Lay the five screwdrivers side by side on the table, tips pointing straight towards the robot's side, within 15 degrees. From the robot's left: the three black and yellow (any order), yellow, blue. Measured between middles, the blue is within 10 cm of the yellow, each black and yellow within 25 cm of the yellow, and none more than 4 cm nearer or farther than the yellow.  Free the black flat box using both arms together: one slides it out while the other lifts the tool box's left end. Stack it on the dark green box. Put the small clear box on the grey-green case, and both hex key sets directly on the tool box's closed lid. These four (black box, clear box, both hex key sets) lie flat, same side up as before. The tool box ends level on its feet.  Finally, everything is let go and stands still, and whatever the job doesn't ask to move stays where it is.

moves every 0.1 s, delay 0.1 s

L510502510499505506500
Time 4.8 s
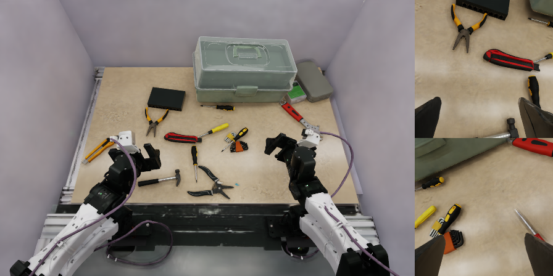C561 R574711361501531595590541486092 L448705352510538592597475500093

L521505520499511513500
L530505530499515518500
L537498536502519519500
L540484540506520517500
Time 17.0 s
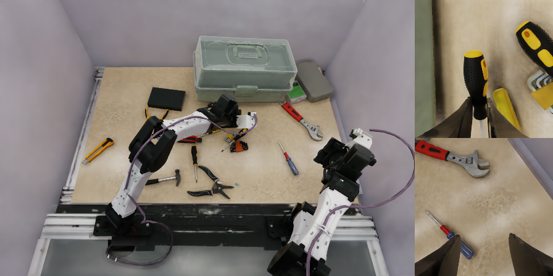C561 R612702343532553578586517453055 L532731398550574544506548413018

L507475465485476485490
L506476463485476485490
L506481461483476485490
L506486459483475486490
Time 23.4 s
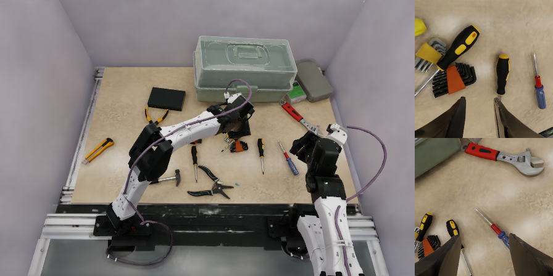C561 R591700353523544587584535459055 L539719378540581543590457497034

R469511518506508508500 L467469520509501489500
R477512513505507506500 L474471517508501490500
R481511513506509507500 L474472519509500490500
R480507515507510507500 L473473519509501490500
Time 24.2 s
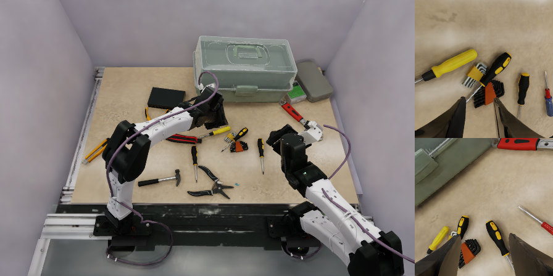C561 R571703363521539590577550461055 L518716388543575550587452498034

R469503517510507508500 L466475517509502491500
R475503513508506507500 L473476514508502492500
R476502514508507507500 L472475516509501492500
R475496515510507508500 L473475516510502491500
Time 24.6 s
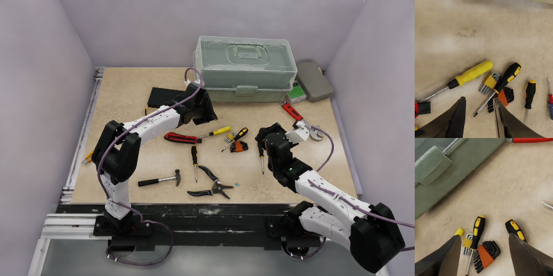C561 R561706367521536591574555461055 L507714394544572554586449498034

R466491519512506510500 L467477516510502491500
R473492516510505508500 L472477514509502492500
R475491515510504510500 L472475516510502492500
R475490515510504513500 L473475514510503492500
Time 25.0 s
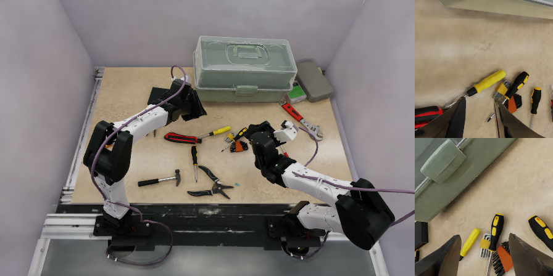C561 R552706372520530593569563464055 L497714399545569557584447498034

R468492517509503515500 L467476515510503492500
R473495513507502512500 L472478513510502493500
R473496512507502513500 L472477514510502494500
R473496512507501514500 L473477513511503493500
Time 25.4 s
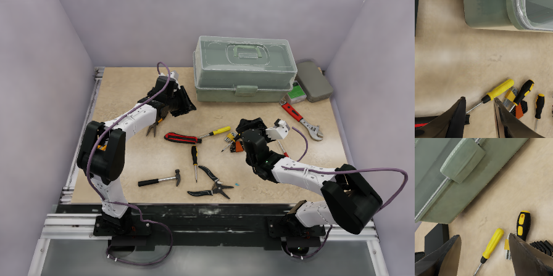C561 R543705377518526595560573468055 L486713404545566560583444499034

R466497515508501515500 L468476515511503493500
R473498511506501512500 L472477513510503494500
R472497510506500513500 L474478518511503494510
R471495511507501514500 L479479522512504494510
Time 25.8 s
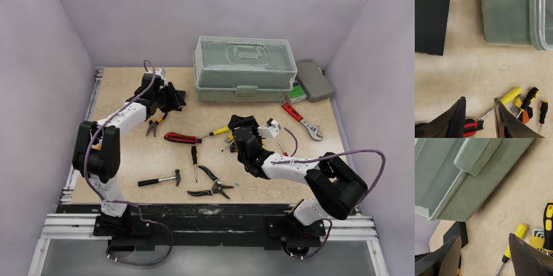C561 R535705381514523596551582473055 L475712409546562563581442498037

R465496514508500516500 L477481528513503494507
R472499510506500512500 L481484525511503495500
R473499509505500512500 L486488533511502496509
R472496510506500514500 L492487539512503497509
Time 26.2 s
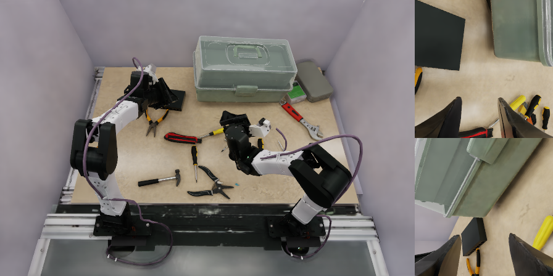C561 R526705386511519597540589478055 L468713415547558566580440497046

R464496514507500516500 L492486548514503497507
R472501509505500512500 L492485539513502497500
R472502508505500512500 L491489539513501497510
R471499509506500513500 L492491540514501497510
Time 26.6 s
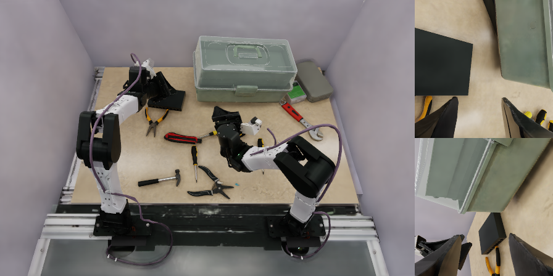C561 R517705390508515599529594483055 L465715425546555570579440495055

R464498513507500515500 L492492548516501498507
R472501508505499511500 L493490538514502498500
R473502507504499511500 L490500528513501499500
R472500507505499513500 L489506522514501499500
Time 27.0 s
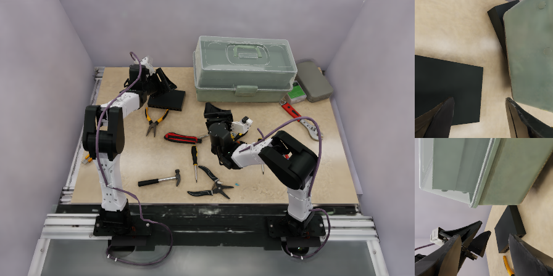C561 R508705395506510599517598489055 L463720435545551573580440493062

R464499511506499515500 L488513523516501499500
R471503506504499511500 L490512518513501499500
R469505507504499512500 L493506510510502499500
R467503509505499514500 L497495504508502499500
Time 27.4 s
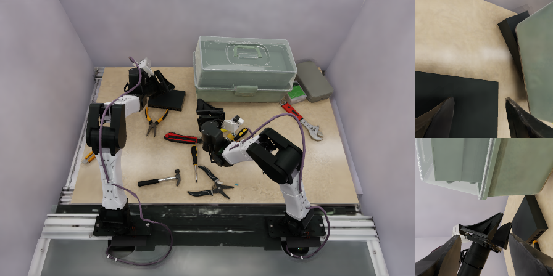C561 R499704399504505600505600495055 L460727440544546577580441490062

R464501512506499515500 L500486503508503499500
R474506515503499510500 L500487501507503499500
R487506516501499505500 L500490500506503499500
R495503518 L500491499505502499500
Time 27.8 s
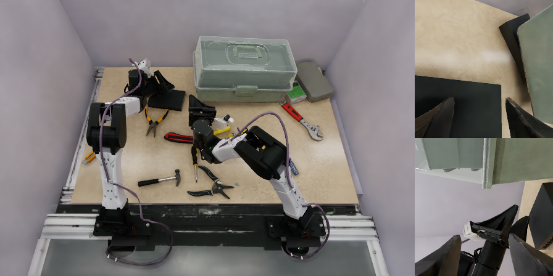C561 R490704405503500600491600500055 L460726441545542579580441487062

R497504513 L499491500503501499500
R499510513498499498500 L499491500
R498515511497498496500 L500491501
R495516510496498496500 L500492501
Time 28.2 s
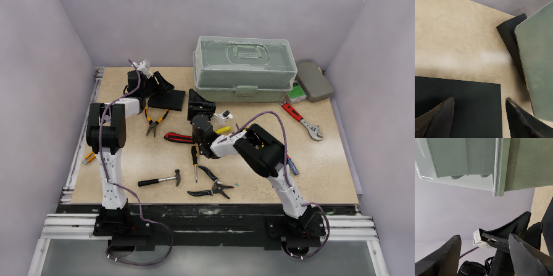C561 R491701410505497600488599503055 L460725441546541579579441485062

R495516510496497495500 L500493500
R495516509496497495500 L500493500
R495517509496497495500 L500493500
R495518509496497495500 L500494500
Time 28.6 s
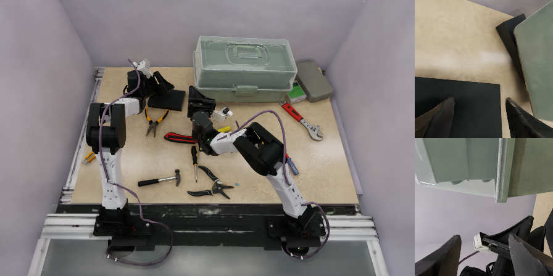C561 R491700413505497600487599504055 L460725441546540579579441484062

R495518506496497495500 L500497500
R495518503496497495500
R495517501496498495500 L500503500
R495517500496498495500 L500503500
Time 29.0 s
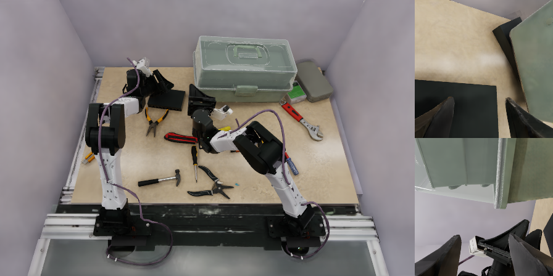C561 R491701415505497600488599504055 L460723441546539580579441484062

R495516500496498495500 L500503500
R495517499496498495500 L500503500
R496515499496498496500 L500503500
R497511499497498497500 L500503500
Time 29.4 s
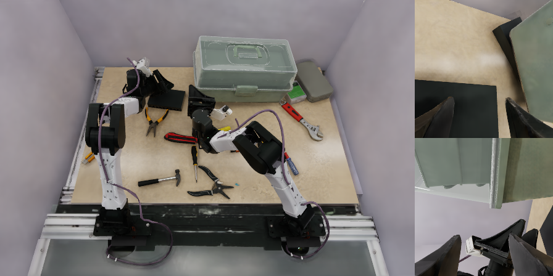C561 R490704415504499600490599501055 L460723441546539580579441484062

R498505499 L500503500
L500503500
L500502500
hold
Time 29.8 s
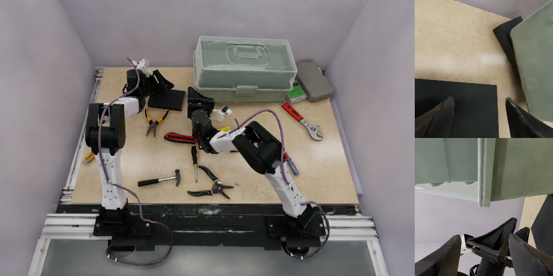C561 R490705415502501600492600499055 L460723441546540579579441484062

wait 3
R504499507
R508499515
R511499522
R513499528
R512500529
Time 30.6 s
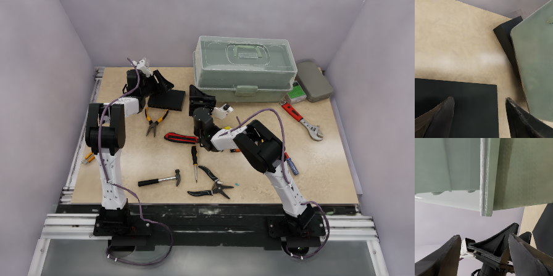C561 R493705419503500600491600500055 L460723441546540579579441484062

R509502527
R504502517
R500502509
R500502504
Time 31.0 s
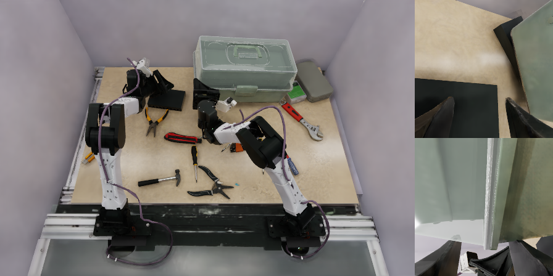C561 R495705425502500600491600500055 L460723441546540579579441484062

R501502504
R501501504500501500460
R501501504500501500460
R502502504500501500460
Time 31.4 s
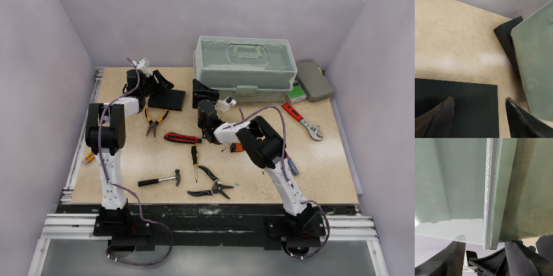C561 R494705425500501600492600499018 L460723441546540579579441484062

R505500503500502500482
R505498502501502500487
R505498502501502500487
R505498502501502500487
R505498502
R509489502501502503490
R513480502502502505490
R518471502502502507490
R522463502502502509490
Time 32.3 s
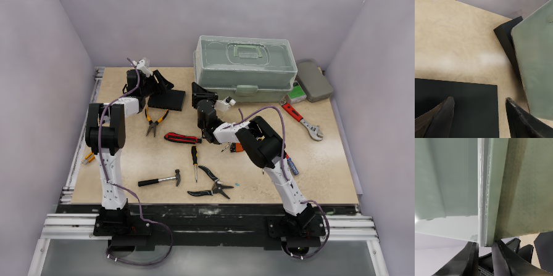C561 R494706426500501600491600499014 L460723441546540579579441484062

R526454502503502511490
R529445502504502513490
R532435502506503516490
R535425501508503518490
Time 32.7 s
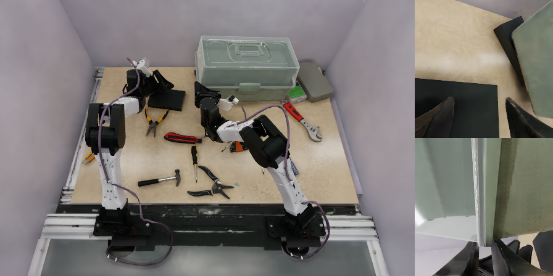C561 R497705426498506600490599494013 L460723441546540579579441484062

R531427500509504518490
R527431500511504517490
R530424501512505519490
R528430501512505518490
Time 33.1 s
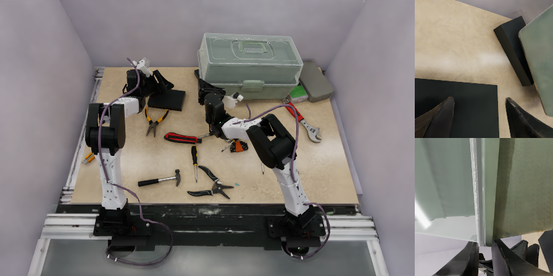C561 R500701426497508600487599491013 L460723441546540579579441484062

R527431500512505517490
R533422501513506520490
R530426501513506519490
R528430500513506518490
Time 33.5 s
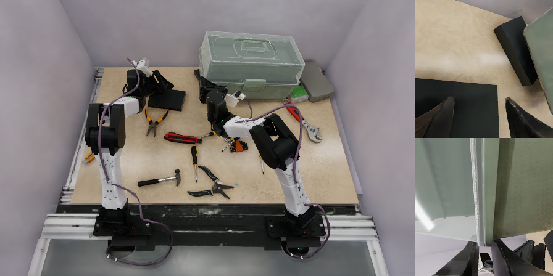C561 R502698426496508600484598491013 L460723441546540579579441484062

R526434500513506516490
R524438499513506515490
R523439499513506514490
R523439499513506514490
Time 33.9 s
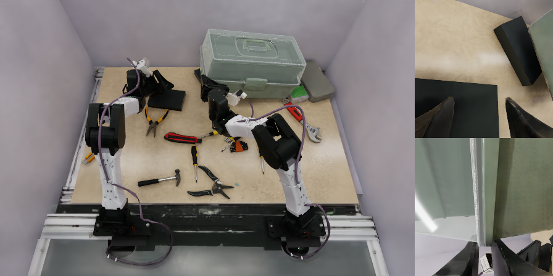C561 R503696427496508600482598491013 L460723441546540579579441484062

R522440499513506514490
R519445499512506513490
R515453499511505511490
R509466498509504508490
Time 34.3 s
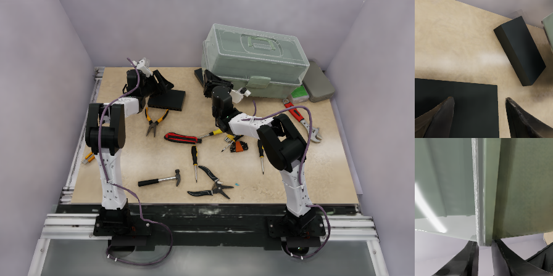C561 R508687427499504600473596496014 L460723441546540579579441484062

R502478497507502504490
R496487496506501502490
R494490496505500501490
R494491496504500500490
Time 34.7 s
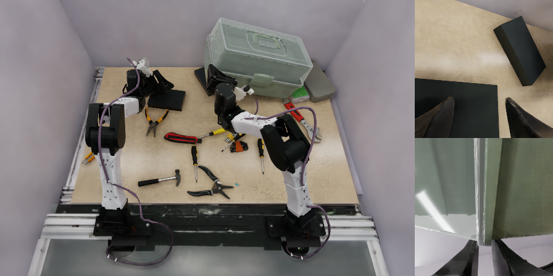C561 R510683428502500600470595501014 L460723441546540579579441484062

R493494496503499500490
R491497496502498499490
R491499497501497499490
R492499498501497499490
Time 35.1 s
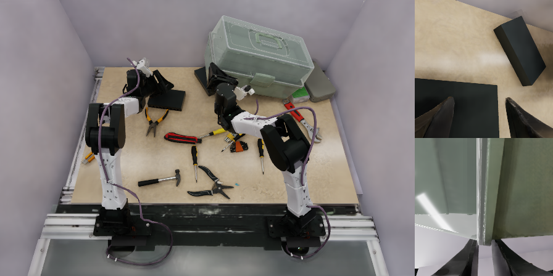C561 R511681428505497600469595504014 L460723441546540579579441484062

R492500498501497499490
R493500498501497500490
R493499498501497500490
R494499499501497501490
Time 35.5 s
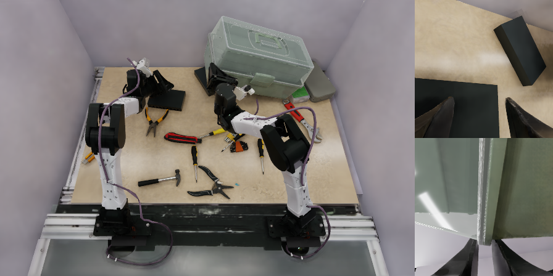C561 R511681428505497600471596504014 L460723441546540579579441484062

R494499499501497501490
R494499499501497501490
R494499499501497501490 L513503508500500500491
R495499499501497501490 L526506515500501500491
R495499499501497501490 L534508519500500500493
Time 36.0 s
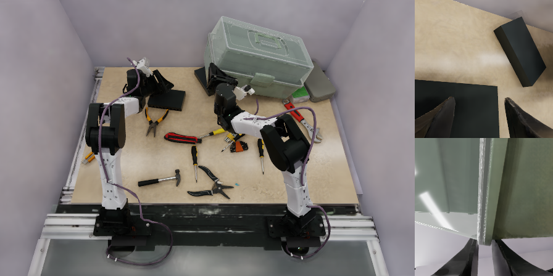C561 R511682428504497600471596504014 L460723444545539580579441484054

R495499499 L541512518498500500489
R495498499 L543514516497500500490
R496499499 L537512517497499500493
R496501499 L534513518497498500490
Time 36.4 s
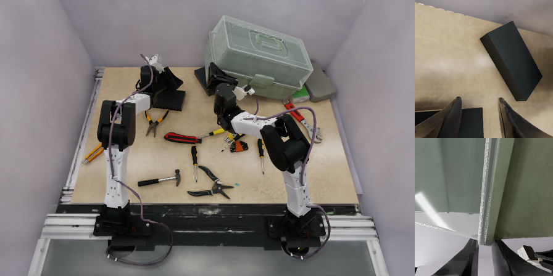C561 R511680428505496600470595505014 L475726450548538579579441481044

R495503500 L534514518496498500490
R495503500 L533514517496498500493
R495503500 L534513513496498500500
R495503500 L531513508495498500500
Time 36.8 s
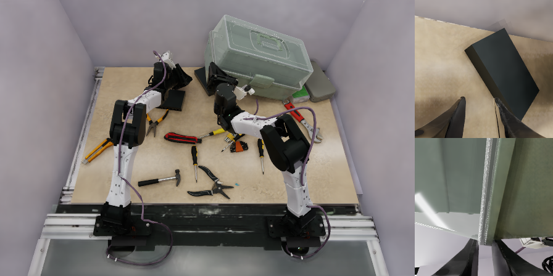C561 R511680428505496600470595505014 L485728457548537580579441481035

R495503500 L527511505496498500500
R495503500 L517508503496498500500
R495503500 L513507501496498500500
R496503500 L511506501496498500500
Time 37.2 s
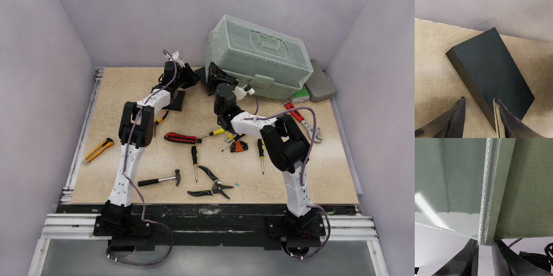C561 R511680428505496600470595505014 L493730459548538579579441482035

R496502500 L512505502497498500500
R497502500 L511506501
L512507499
L513507498
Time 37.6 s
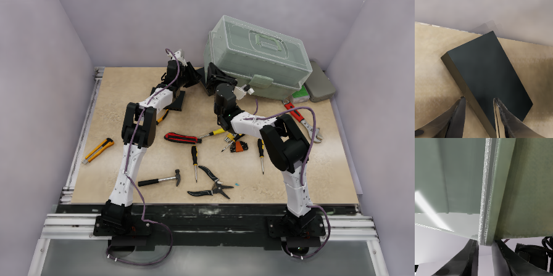C561 R510681428502496600470595504014 L495730461546539580579441483035

L512506499
L511505500
L507505499
L505505498
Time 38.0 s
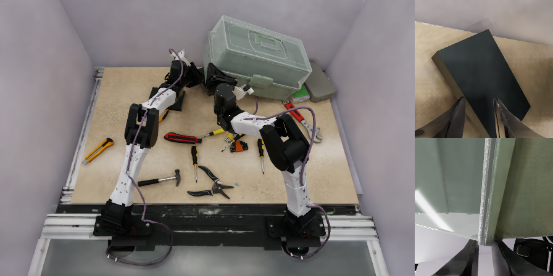C561 R510681428502496600470595504014 L498730461546539580579441483035

L503505497
L502504497
L502504497
L502504497
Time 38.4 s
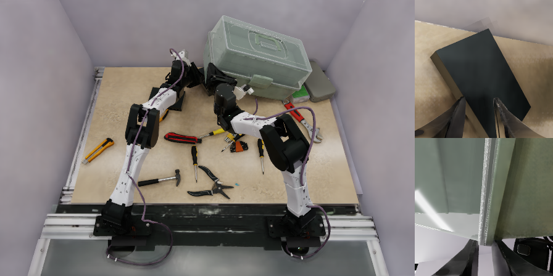C561 R510681428502496600470595504014 L498731461546539580579441484035

L503503497
L503503497
L502502498
L500502499
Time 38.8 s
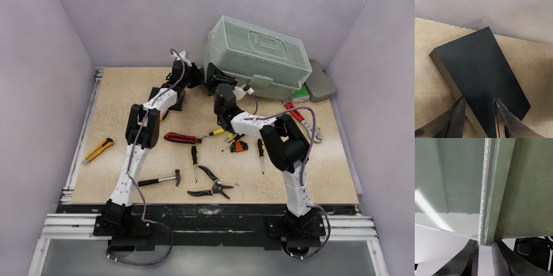C561 R510681428502496600470595504014 L499732460546540579579441485035

hold
L498501500
L498501500
L498501500
L497513497498500502500
L495525493495500503500
L494537489492500504500
L493548486490500505500
L492555484488501506500
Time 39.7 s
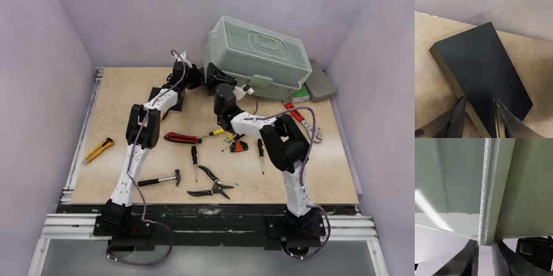C561 R510681428502496600470595504014 L499735459545543578580441487035

L492558483488501506500
L492554484489501506500
L493553483489501506500
L480553486488501506500
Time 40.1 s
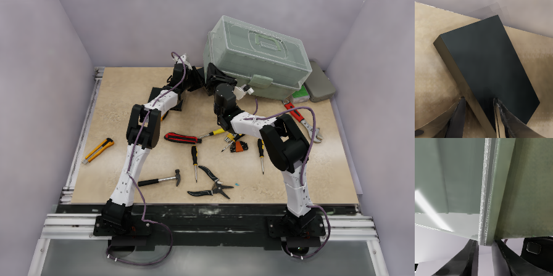C561 R510681428502496600470595504014 L499736459545543578579441486035

L468553489488500506500
L457553492488500506500
L446553494487500506500
L449553493487499507500
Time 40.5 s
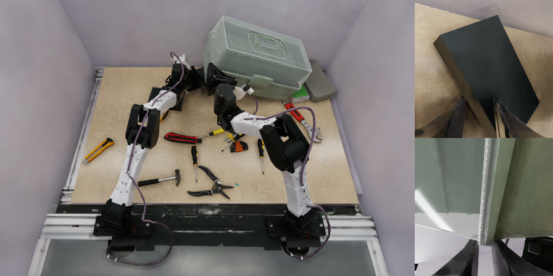C561 R510681428502496600470595504014 L496736460548542577578440484035

L445553495487498507500
L446552494487498507500
L445552494487498507500
L442552495487498507500
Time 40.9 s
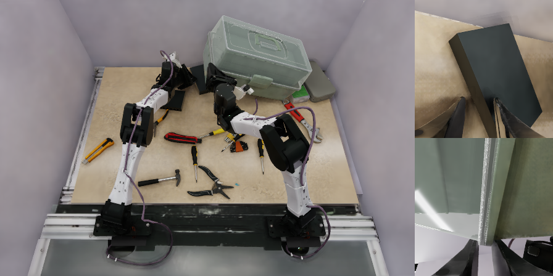C561 R510681427502496600470595504014 L486736463547542578578439485035

L450552493487498507500
L448552494487498507500
L447552494487498507500
L456552492487498507500
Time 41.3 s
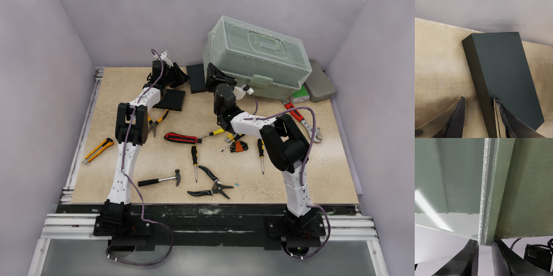C561 R510681427502497600470595504014 L477736466547541578578439485036

L463552489486498507500
L475539490489498506500
L488523493492499504500
L495510495495499503500
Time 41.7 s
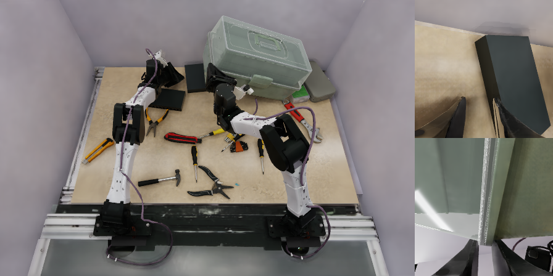C561 R510681427502497600470595504014 L472737467547542578578440486034

L500498498498499502500
L504487502500500501500
L509475505503500501500
L508478506503500501500
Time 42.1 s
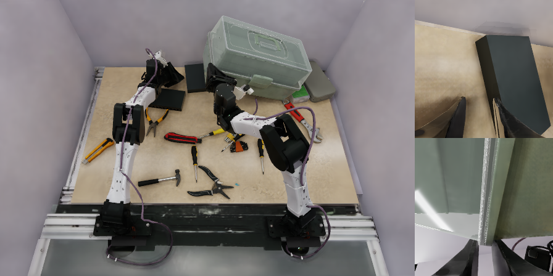C561 R510681427502497600470595504014 L472737467545543578579440487034

L509483507504500500500
L509489505
L506494503
L504498502
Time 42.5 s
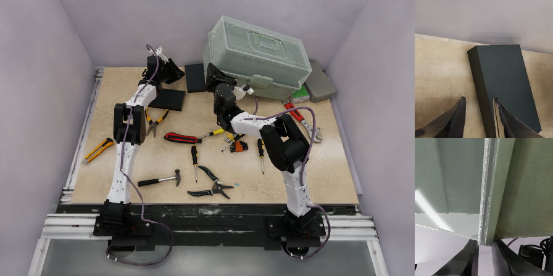C561 R510681427502497600470595504014 L474732468545540579579441485034

L502500501
L502499501
L502498501
L502497501
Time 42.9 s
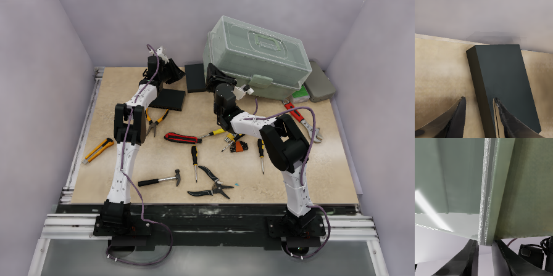C561 R510681427502497600470595504014 L474733468545541579579441485034

L502497501
L501498501
hold
hold
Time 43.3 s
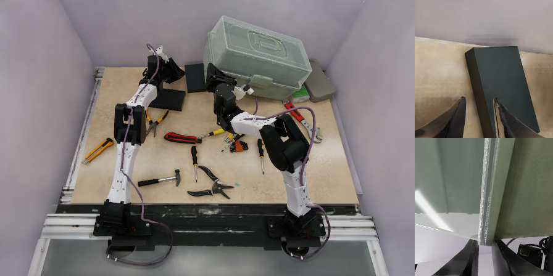C561 R510681427502497600470595504014 L474732469545540580579441485034

hold
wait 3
L512499500500493500500
L524498501500486500500
L523499500500487500500
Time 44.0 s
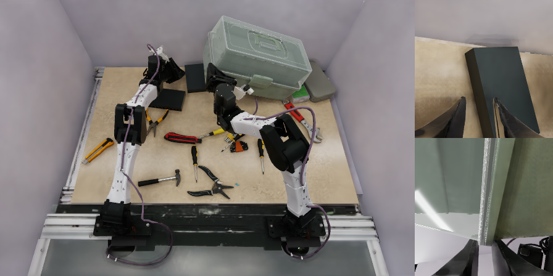C561 R510681427502497600470595504014 L475733469541541581580441489034

L517499499500491500500
L502511497498495501500
L490523494495496501500
L485535491492497502500
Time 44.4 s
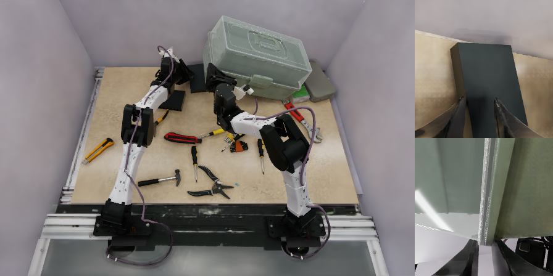C561 R510681427502497600470595504014 L484733468538542583581441492034

L485545488490497503500
L485547488490497504500
L484557485487497505500
L484557485487498505500
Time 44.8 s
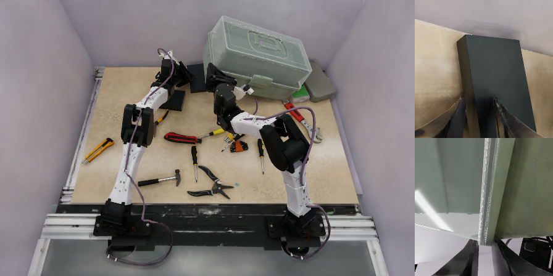C561 R510681427502497600470595504014 L483736467537544582581441494034

L484556485487498505500
L472556487487497505500
L460556488487497505500
L448555490487497505500
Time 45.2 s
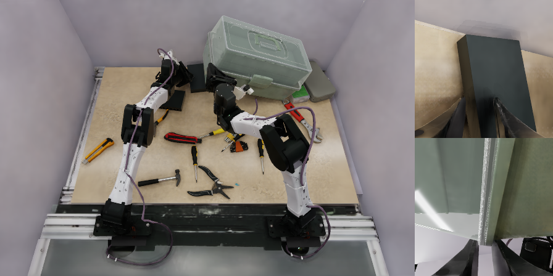C561 R510681427502497600470595504014 L483736467538543582580441494035

L450555490486497505500
L453556489486496506500
L451555489486496506500
L448555489486497506500
